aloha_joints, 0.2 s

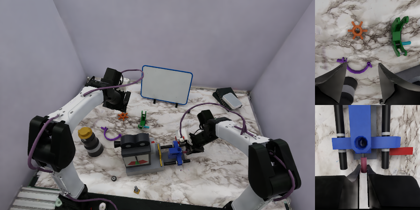R joints 18 99 62 -48 -40 -83, 264 -133 57, -15 62 -77, 97 23 -1, 10. L joints -12 102 88 -45 1 0, 412 224 154, 50 -10 -86, -20 -98 0, 60. Camera -77 5 810, 63 4 -78, 9 -100 3
[-0.201, 1.783, 1.534, -0.785, 0.017, -0.007, 0.69, 0.314, 1.736, 1.077, -0.834, -0.693, -1.452, 0.12]

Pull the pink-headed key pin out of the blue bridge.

[-0.201, 1.783, 1.534, -0.785, 0.017, -0.007, 0.69, 0.275, 1.748, 1.095, -0.890, -0.678, -1.514, 0.00]
